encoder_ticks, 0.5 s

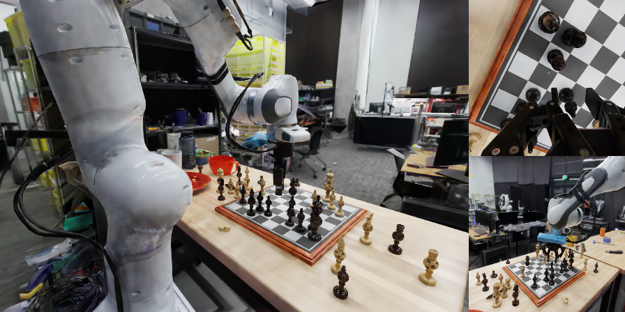R joints 4 -12 0 -146 0 136 63, 447 28 107, 2 1 -100, 86 51 2, 36. Camera -109 -381 387, 65 72 -24, 75 -67 0
2089,1915,2045,392,2047,3600,2764,36

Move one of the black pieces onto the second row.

2071,1946,2026,469,2039,3542,2728,39
